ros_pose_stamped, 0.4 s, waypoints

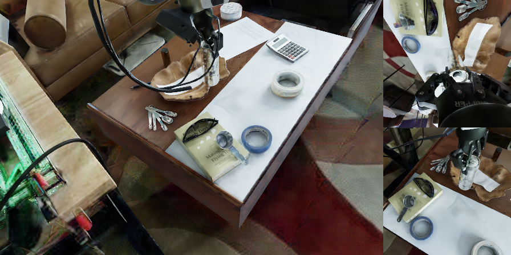R 604 -65 216, 19 -1 -98, 3 100 0, 53. Camera 158 -594 721, 33 53 -78, 76 -64 -11
pose: {position: {x: 0.6037, y: -0.0654, z: 0.2162}, orientation: {x: 0.014, y: 0.995, z: -0.004, w: 0.097}}
gripper: {position: 0.0528}

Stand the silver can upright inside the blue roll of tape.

pose: {position: {x: 0.5808, y: -0.2291, z: 0.2111}, orientation: {x: 0.122, y: 0.987, z: -0.014, w: 0.104}}
gripper: {position: 0.0531}
